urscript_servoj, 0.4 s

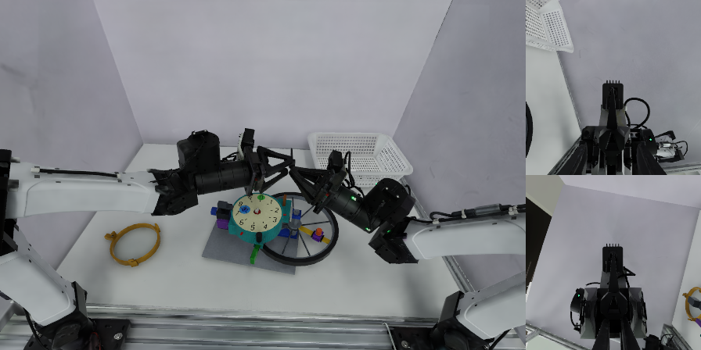R joints 50 81 31 66 -11 83, 242 -63 309, 46 85 26, 28 14 -95, 9. L joints -55 91 61 27 15 -72, 254 -38 317, 34 -94 -5, -27 -15 95, 35. Camera -174 11 666, 75 0 -66, 2 -100 2
servoj([0.8688, 1.4176, 0.5420, 1.1451, -0.1929, 1.4425]) # right
rq_move(231) # right
servoj([-0.9620, 1.5829, 1.0644, 0.4787, 0.2595, -1.2509]) # left
rq_move(162) # left

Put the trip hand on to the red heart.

rq_move(255) # right
servoj([-0.9649, 1.6231, 1.1152, 0.4796, 0.2473, -1.2437]) # left
rq_move(161) # left
